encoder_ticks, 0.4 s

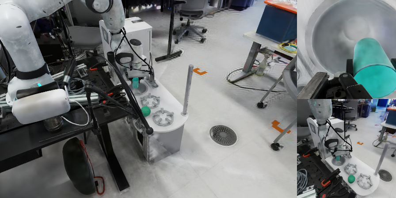R joints 6 67 10 -103 17 174 -82, 550 179 65, 3 21 -98, -96 26 3, 49. Camera 140 -883 886, 33 68 -66, 90 -44 0
2120,2814,2158,877,2245,4027,1116,49

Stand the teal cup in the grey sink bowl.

2132,2900,2149,968,2245,4036,1124,9
